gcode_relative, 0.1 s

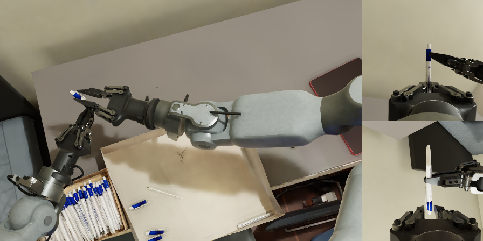R 536 93 268, 57 80 -17, -80 59 9, 22. L 519 80 214, 76 -65 -4, -55 -67 50, 9. Camera 152 -24 1248, 25 -8 -96, -32 -95 0

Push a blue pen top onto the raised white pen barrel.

T1 G91 G1 X-5.4 Y-8.2 Z7.7 A0.0 B0.0 C0.0 S22.3
T2 G91 G1 X0.0 Y0.0 Z0.0 A0.0 B0.0 C0.0 S0.0
